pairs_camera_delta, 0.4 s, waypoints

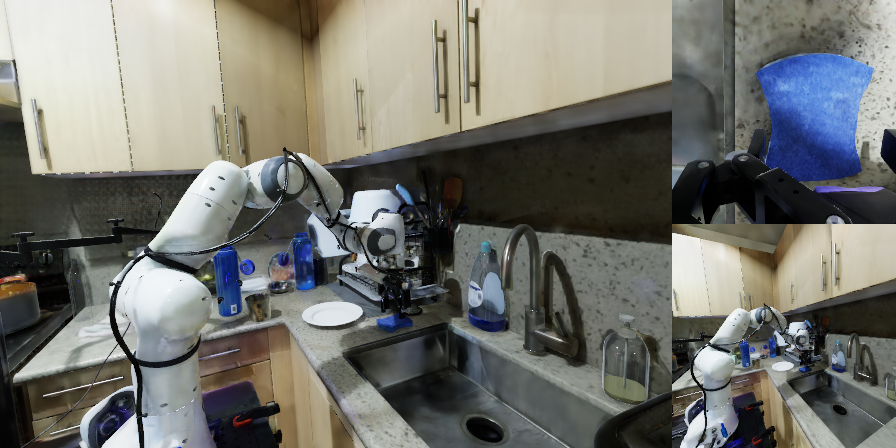R 196 302 1103, 6 98 16, -45 -12 89, 81. Camera 632, -6 -99 -11

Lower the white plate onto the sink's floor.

position x=-37 y=-21 z=-31 rotation rx=+17.3 ry=+2.0 rz=+7.4 grip=-41
